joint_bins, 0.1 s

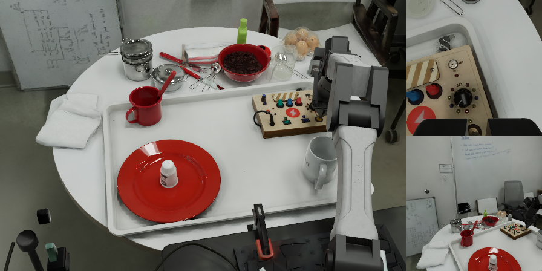R joints -21 164 134 -31 0 0, 559 -208 56, 46 -16 -87, -34 -94 0, 0. Camera -277 288 947, 67 -13 -73, -20 -98 0

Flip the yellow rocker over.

128 132 130 126 128 128 0
